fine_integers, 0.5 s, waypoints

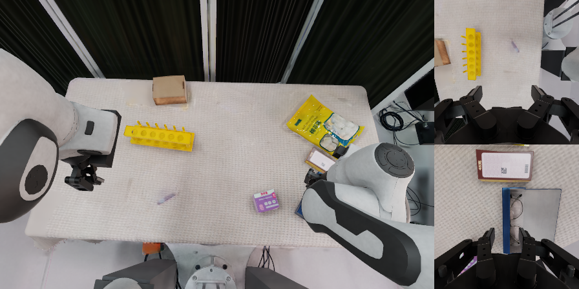R 358 -292 90, 1 1 -100, -48 -88 -2, 42. L 338 258 311, 4 -1 -100, -100 -3 -4, 85. Camera 197 12 834, 35 1 -94, 8 -100 2
35758,-29234,8956,-30267,7800,-118,4211,33771,25769,31117,-22343,21787,-459,8496

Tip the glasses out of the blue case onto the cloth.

36134,-29203,5388,-30450,7734,-10,3582,33770,25770,31116,-22343,21787,-458,8497
